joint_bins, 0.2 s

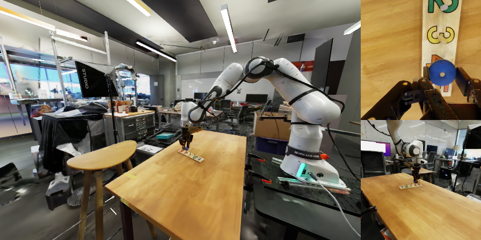R joints 1 37 6 -105 -5 143 25, 642 76 55, 1 0 -100, 25 97 0, 37. Camera 253 811 442, 50 -84 -20, -86 -52 1

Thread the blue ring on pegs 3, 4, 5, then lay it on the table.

128 130 128 128 127 130 128 0
